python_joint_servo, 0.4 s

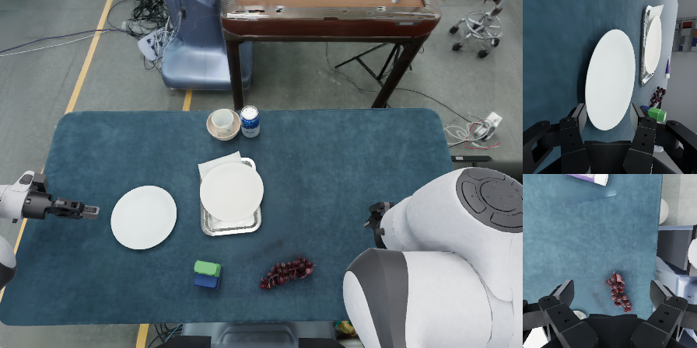R joints 0 -40 0 -154 -1 113 45, 329 -250 308, -1 -2 -100, -100 -1 1, 85. L joints 31 45 17 -96 -46 85 22, 454 484 74, -1 -86 -52, 3 -52 86, 51. Camera 247 -27 884, 39 1 -92, 2 -100 0
right.servo_j([0.005, -0.705, 0.005, -2.681, -0.013, 1.970, 0.788])
right.gripper.move(0.085)
left.servo_j([0.534, 0.789, 0.297, -1.677, -0.807, 1.481, 0.385])
left.gripper.move(0.051)

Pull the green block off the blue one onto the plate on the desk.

left.servo_j([0.367, 0.561, 0.337, -1.924, -0.713, 1.646, 0.303])
left.gripper.move(0.085)
